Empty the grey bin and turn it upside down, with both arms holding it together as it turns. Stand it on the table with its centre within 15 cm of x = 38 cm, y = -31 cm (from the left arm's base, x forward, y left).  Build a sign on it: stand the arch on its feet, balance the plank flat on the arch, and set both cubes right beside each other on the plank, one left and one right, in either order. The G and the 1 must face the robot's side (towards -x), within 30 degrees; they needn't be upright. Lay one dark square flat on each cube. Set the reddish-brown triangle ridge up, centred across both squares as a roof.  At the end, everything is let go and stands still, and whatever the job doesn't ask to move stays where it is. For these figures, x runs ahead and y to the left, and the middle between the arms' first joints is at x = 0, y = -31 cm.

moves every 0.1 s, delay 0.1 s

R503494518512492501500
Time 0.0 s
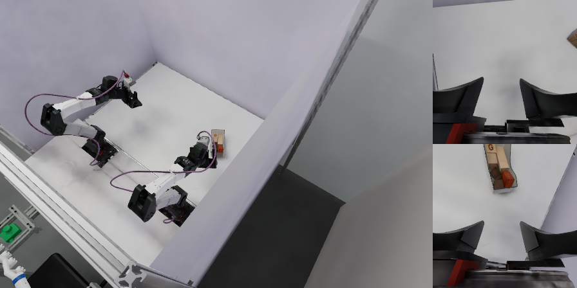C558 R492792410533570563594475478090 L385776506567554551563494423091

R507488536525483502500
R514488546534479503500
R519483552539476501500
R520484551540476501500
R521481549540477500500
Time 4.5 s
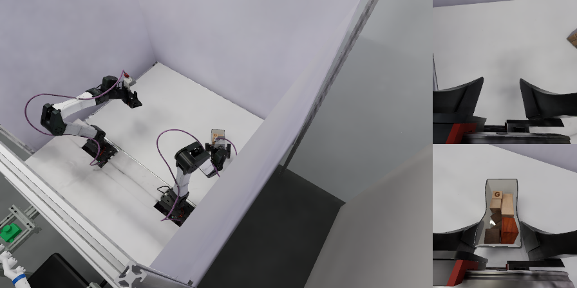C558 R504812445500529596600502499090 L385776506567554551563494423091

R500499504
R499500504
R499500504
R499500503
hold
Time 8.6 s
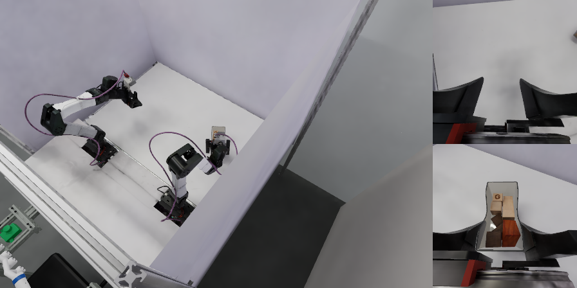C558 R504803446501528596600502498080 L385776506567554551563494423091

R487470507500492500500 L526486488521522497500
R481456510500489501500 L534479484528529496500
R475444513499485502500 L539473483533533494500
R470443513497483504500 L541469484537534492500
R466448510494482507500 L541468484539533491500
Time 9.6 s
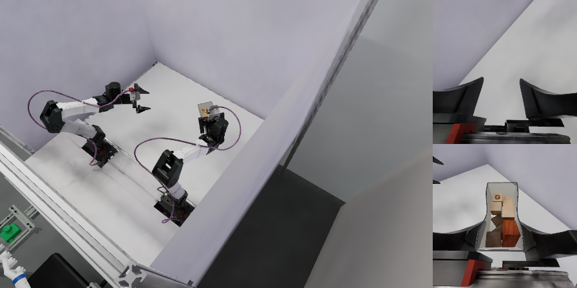C558 R490757459469522592595500532080 L409766495595520522509552415091

R464456506483482525500 L539466478545527485500
R464464507478481530500 L538466478545526483500
R464469506472482537500 L536464476546525482500
R463470503469482541500 L534464476546524480500
R464476498467484541500 L533463475546523479500
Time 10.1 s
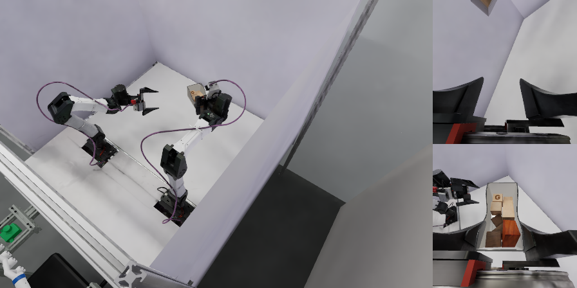C558 R482731467445522581584521551080 L423761489600503498496584446091

R466481494466486541500 L533460474546522477500
R472496489471490533500 L534455474547521475500
R477507486475493526500 L534450474548521472500
R482514484480496520500 L532451474547520471500
R486510487485497515500 L530456474546519470500
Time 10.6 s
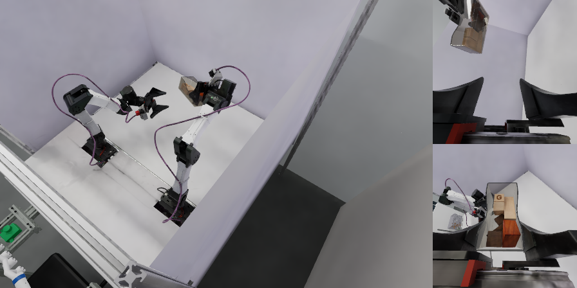C558 R476724468433522571570550551080 L436755483595490471508599491091

R489508491489497512500 L528460473545518470500
R489508491490497511500 L527463473544517470500
R491507493491497510500 L526466472542516470500
R493507495492498508500 L525469473541515470500
R496507497494499506500 L523475475536513472500
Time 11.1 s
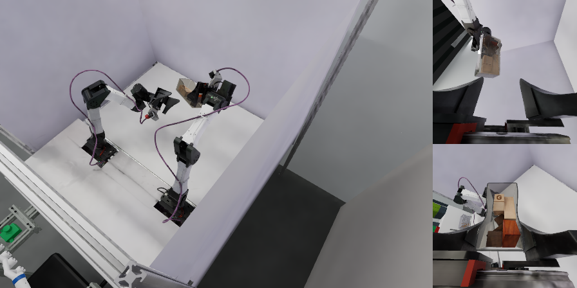C558 R473725466430521568564559549080 L448745477582482446541585533091

R499505499496500503500 L520480477533512474500
R500502500 L511486482523508482500
L505491487514505488500
L500495491507503494500
L501496493504502496500
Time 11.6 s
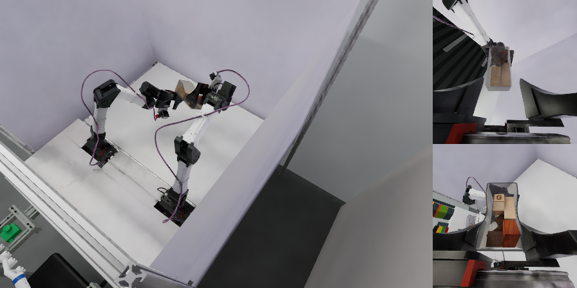C558 R473726466429521567562563546080 L453741472573482434560564548091

L502497495503502498500
L503497496
L503498497
L503500499
L502502500
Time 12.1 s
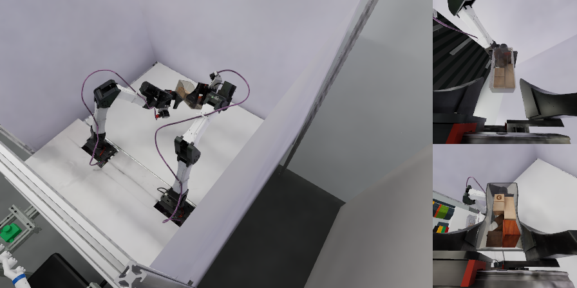C558 R473726466429521567562563546080 L453740471571482432563561549091

L502502501
hold
hold
hold
hold
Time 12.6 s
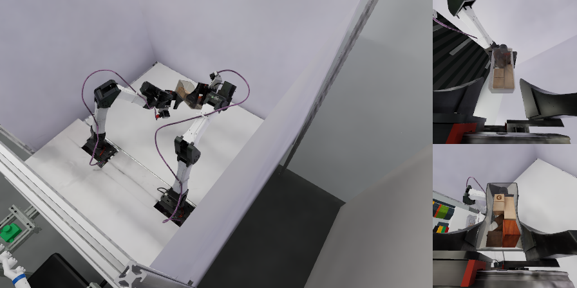C558 R473726466429521567562563546080 L453741471571482432562562548091

hold
hold
hold
hold
hold
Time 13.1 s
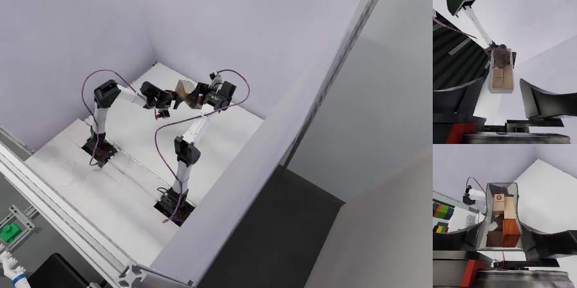C558 R473726466429521567562563547080 L453741471571483432562562548091

hold
L502498498500501500500
L505497497500502501500
L507496496500503502500
L508498495500504503500
L508498497500503503500
L509498500499502503500
L510496501499501503500
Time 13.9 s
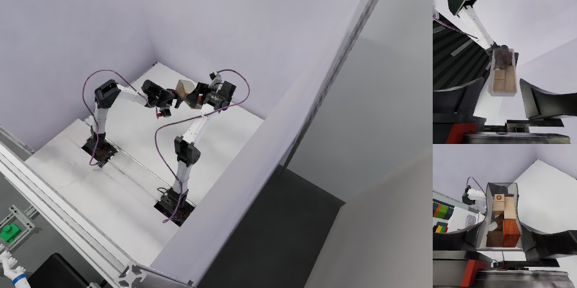C558 R473726466429521567562563547080 L456737470569483430563561547091

L510495502
L512493502
L514492503
L518489504
L520487504498499503500
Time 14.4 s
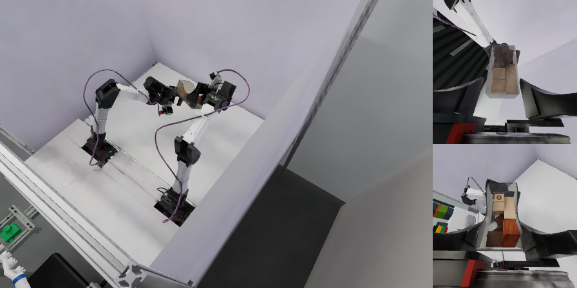C558 R473726466429521567562563547080 L460732471568484429563561547091

L519485503498499502500
L517484503499499501500
L513490504
L509496505
L505501504
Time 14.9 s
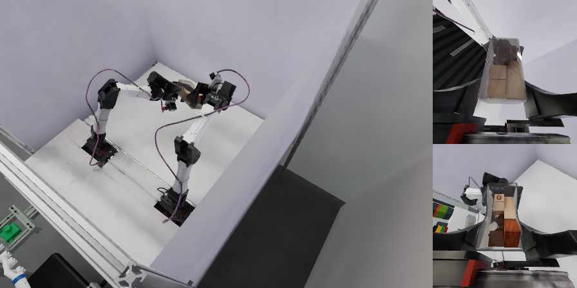C558 R473726466429521567562562547080 L465726471568484428564561546091

L504502503
L503502503
L503501503
L502501503
L502501502
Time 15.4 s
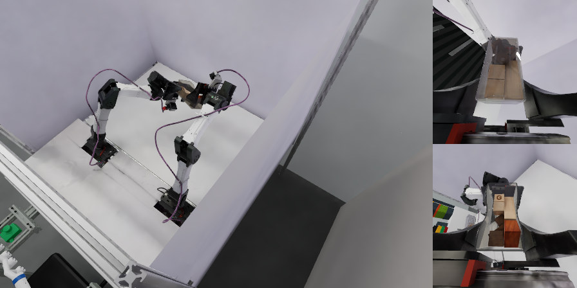C558 R473726466429521567562562547080 L466727472568484429563562546091

hold
hold
hold
hold
hold
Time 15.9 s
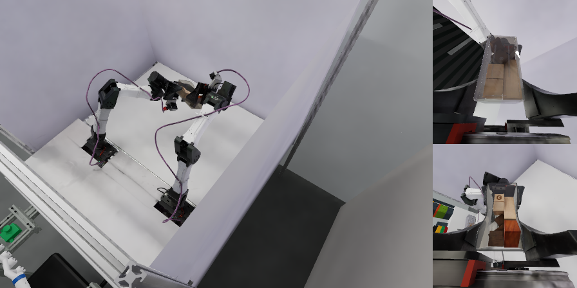C558 R473726466429521567562562547080 L466727472569484430563562547091

R500501500500500500504 L500501500500500500494
L500501500500500500494
L500501500500500500489
L500501500500500500489
L500500500500500500489
L499500500500500500489
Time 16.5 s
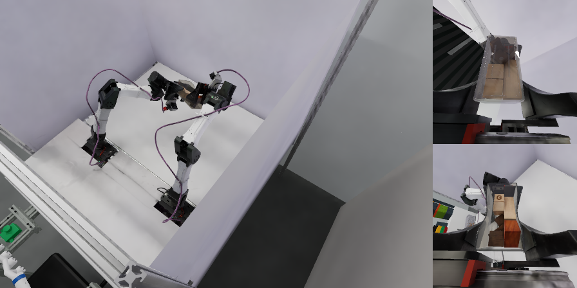C558 R473726466429521567563562547080 L466727472569484430563562547080

L499500500500500500494
L499500500500500500494
R500501500500500500514 L500500500500500500494
R500501500500500500511 L500500500500500500504
R500500499500500500510 L499500499
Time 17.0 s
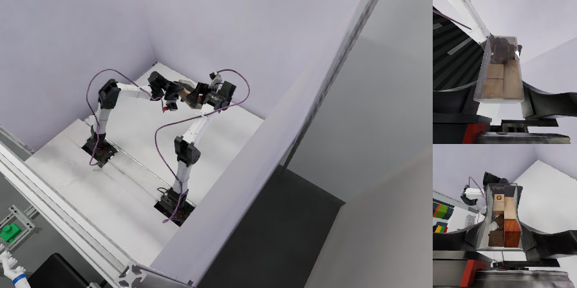C558 R473726466429521567563562547089 L467728472569484430562563546080

R499501498 L497496498
R499500498 L497494498
R499500498 L497494498
R501499495 L488494510
R503499492 L479494521
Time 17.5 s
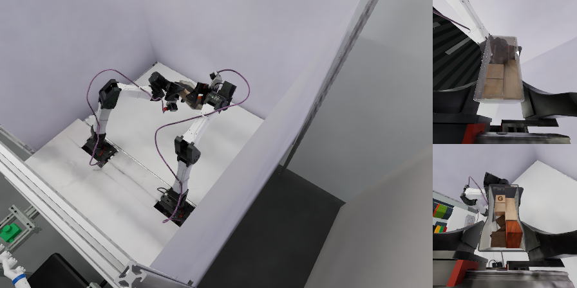C558 R473726466429521567563562547090 L467728472569484430561564546080

R505499489 L471494532
R507498488 L465493540
R508498489 L469494535
R509510504503501501500 L481504532501499499500
R509525518505501504500 L493514532499497500500
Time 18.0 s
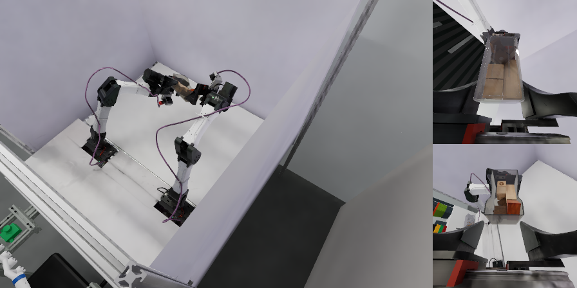C558 R474725463428520567562561548090 L457727485570483431562562548080

R509531526507501504500 L499517532499496501500
R511523532514502501500 L501515536499494500500
R510512536519502498500 L500509541500493498500
R508510538521502498500 L499506545501491497500
R506500530518502497500 L499501535501493497500
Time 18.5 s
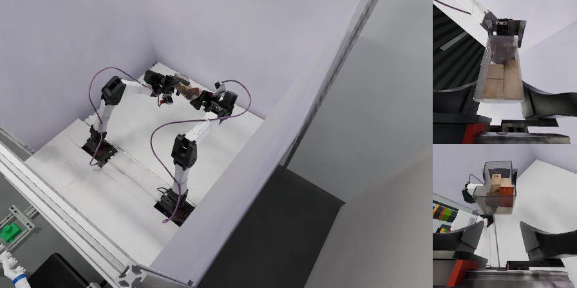C558 R476743472429512569558566549090 L458736496574484435557565550080

R507502531518503498500 L500504535501492498500
R508508533518503499500 L501504537501492497500
R509518538517504501500 L503507544501490497500
R509518532512504502500 L503506537500492498500
R510522532511505503500 L502509542498490498500
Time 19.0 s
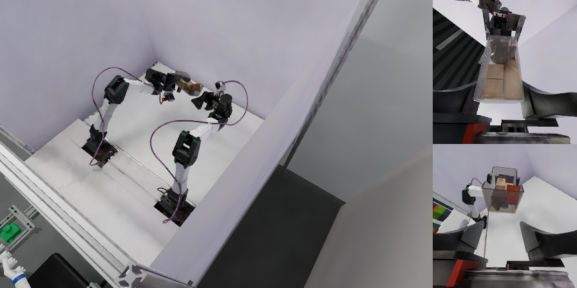C558 R477750482428499569557556560090 L458742507579484440554565554080

R510519532512505503500 L502507544498490498500
R511523538514506503500 L503507548499489497500
R510519532511507504500 L502503541499490497500
R511515534512508504500 L501505544498489497500
R512507534515509504500 L502505545498488497500
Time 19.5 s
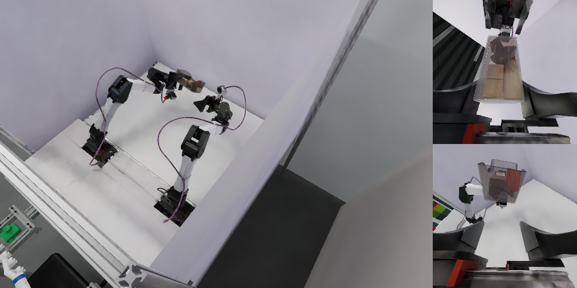C558 R477763490428492568554555564090 L459749518583485446549566557080

R512499530515508503500 L502500537499490497500
R510500523526511487500 L501497529499491497500
R508495514539515470500 L499493520499493497500
R508487511553518454500 L499489515500495496500
R508486509560520446500 L499489514500495497500
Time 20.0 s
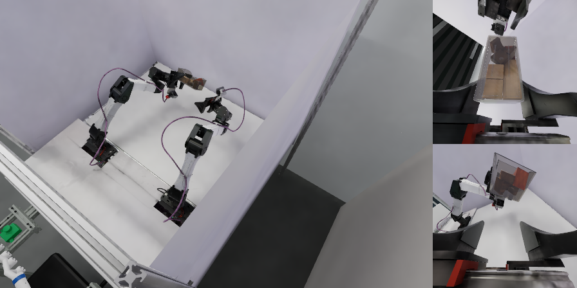C558 R478768496429487569565524572090 L460751524585484450547567558080

R508479509565521441500 L499489513501495497500
R510476510568522438500 L498491512500496497500
R511478510568522438500 L498493509500497498500
R512480510568522438500 L498495506
R512481508567523438500
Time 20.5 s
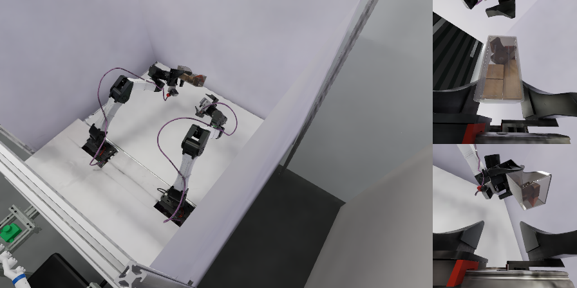C558 R478767497428487568556431546090 L460748528587482454546565561080

R512481507567523438500 L500502498
R512483506567523438500 L501502498
R511484506567523438500 L501502497
R512492506565523439500 L501502498
R512501507563523441500 L500502498
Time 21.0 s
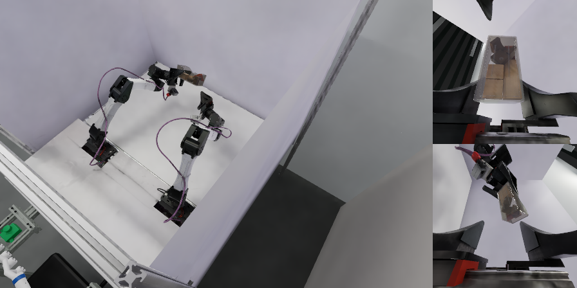C558 R478761497429485568491405470090 L459748528587481454546565561080

R512501508546519458500 L506502494
R511496508531515474500 L513502489
R511492506518511487500 L520502484
R512492507511509495500 L525501480
R512494508507508499500 L525500479
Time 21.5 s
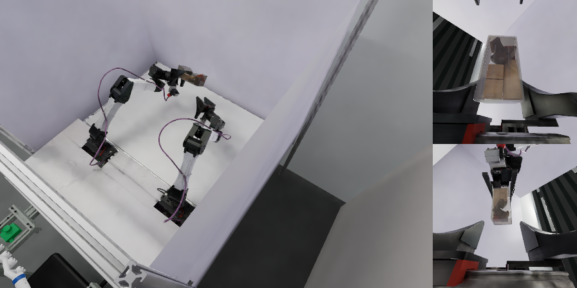C558 R478762497429486569457432441090 L463749526587482454545566560080

R513495509505508501500 L522498482
R512497508503507502500 L515496488
R510501507501506502500 L511494492
R507502505500504502500 L509494493
R504502503 L509494491
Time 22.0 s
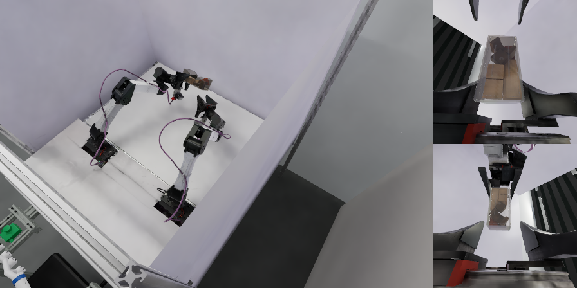C558 R481760498433482572452436440090 L469751522587482455544567559080

R502501502 L510493488503500498500
L511494487503501498500
L510494487503501498500
L507494489503501498500
L504495492503501499500
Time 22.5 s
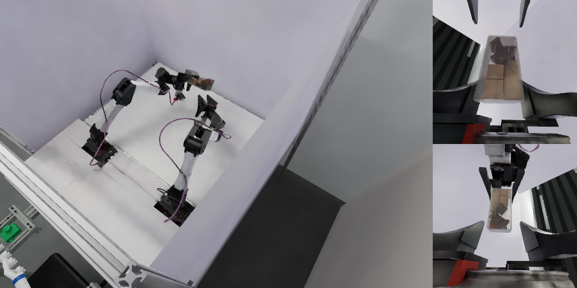C558 R481761499435482573452435441090 L472750520588482455544567560080

L503496494
L502495494
L501494494503501498500
L501494493503501498500
L501494493503501498500
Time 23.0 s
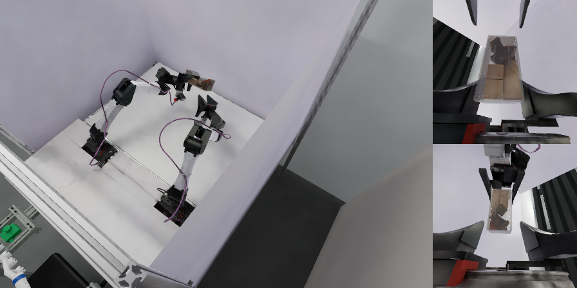C558 R481761499435482573452435441090 L472750520588482456544567560080

L501494494
L500495495
L499496497
L499497499
L499498500
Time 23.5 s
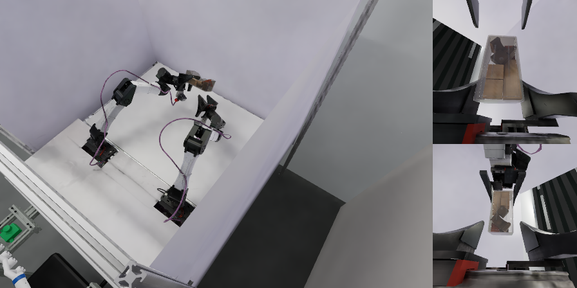C558 R481761499434482573452435441090 L473750518587482455545565561080

L499498500
L499498500
L499498500
L499498500
L499498500
L499498500
L499498500
L499498499
R498500504498498500500 L499498500
R497500508497497500500 L499498499
R496499511497496500500 L499498500
R495500512496496500500 L499498500
R496502512496497501500 L499498499
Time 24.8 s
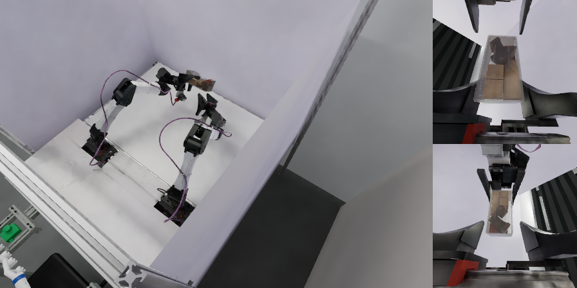C558 R481758501432483571453435440090 L473750518587482455545565561080

R498504512496498501500 L499498499
R500503513496499501500 L499498499
R501503513496500502500 L499498500
R502501515497500502500 L499498500
R503497517497501502500 L499499498
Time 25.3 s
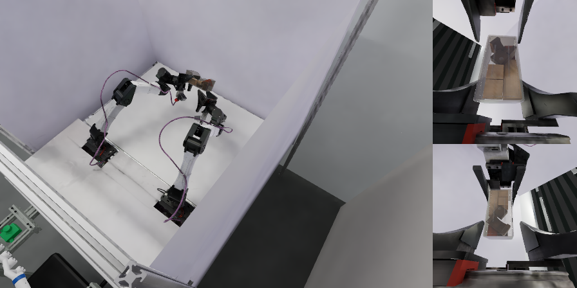C558 R481756505430485570455434441090 L472749519588482456545565561080

R504491521 L500499496
R506486523498502502500 L501500492500503501500
R506481522501503501500 L501500490501504501500
R504479521503503500500 L502502488500505502500
R503492515 L502500496
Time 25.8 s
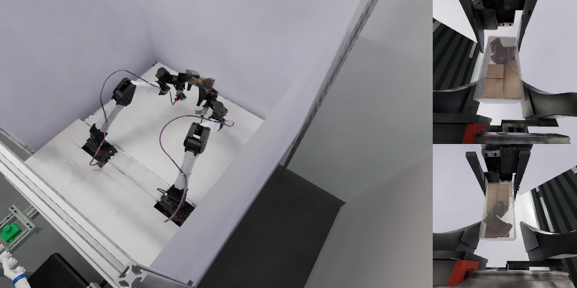C558 R482748511430484569455434440090 L472749517586483453546564561080

R502502511 L500499504
R503509507498503501500 L499499509498497500500
R503510506499503501500 L499499510498497500500
R503509506 L499498509499497499500
R503507505 L499498508499497499500
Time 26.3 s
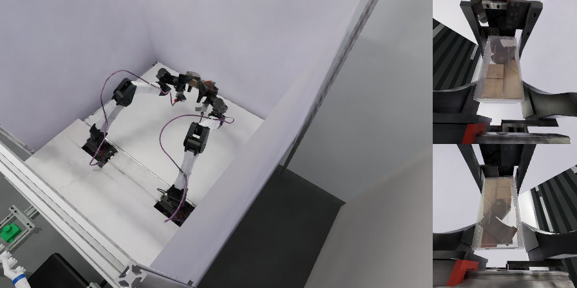C558 R482747513430484570455434440090 L473750516586483451547565560080

R501506503 L500499506499497499500
L500498506
L500498504
L499498503
L499499502
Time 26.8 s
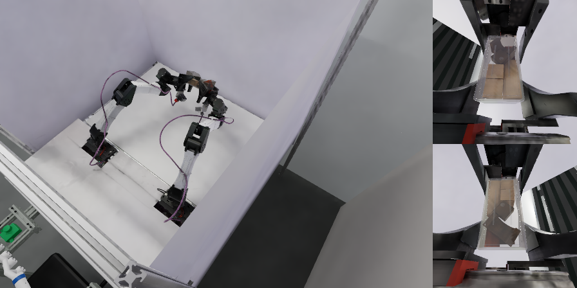C558 R482748514432484571454434441090 L473749517587482453546566560080

hold
hold
hold
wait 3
R500501500499499500494
R500500500500499500494
